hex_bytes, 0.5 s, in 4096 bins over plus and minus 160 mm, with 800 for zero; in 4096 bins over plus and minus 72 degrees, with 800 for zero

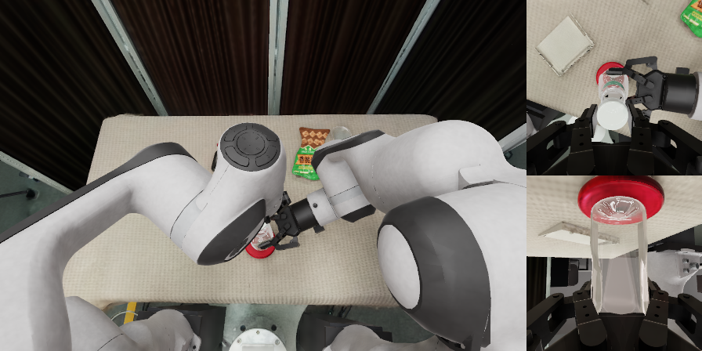R -16 770 161, -89 34 -32, 33 -1 -94, 50. L -16 614 161, 0 100 0, 93 0 38, 34. Camera 876, -1 92 40, 100 1 0

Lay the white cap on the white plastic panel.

800800800800800800CAD8557857ED7FE8027FDFEB
